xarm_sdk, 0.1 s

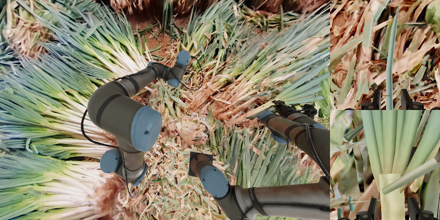R 528 -812 191, 71 -12 -69, -58 -65 -49, 44. L 698 -57 222, 33 -2 -94, -6 -100 0, 30. Camera 219 -40 947, 20 10 -98, 14 -99 -7
right.set_servo_cartesian([528.3, -811.9, 191.4, -144.8, -32.0, -62.6])
right.set_gripper_position(432)
left.set_servo_cartesian([697.7, -56.9, 221.8, 179.8, -19.1, -3.2])
left.set_gripper_position(294)

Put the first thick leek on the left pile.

right.set_servo_cartesian([531.2, -811.5, 186.7, -144.6, -32.1, -62.8])
right.set_gripper_position(433)
left.set_servo_cartesian([697.6, -57.0, 221.8, 179.8, -19.0, -3.2])
left.set_gripper_position(296)
